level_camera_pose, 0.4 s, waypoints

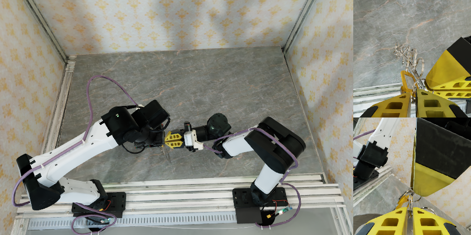R -47 782 335, -97 -6 -23, -15 -59 79, 3. L -80 758 328, 25 94 24, 97 -26 2, 3. Camera 975, -2 88 48, 100 2 0
R488695334403494477485441579003 L480689332525594524597474502003

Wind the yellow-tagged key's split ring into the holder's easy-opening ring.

R488695335402492480488441580000 L480689334522593530597476502000
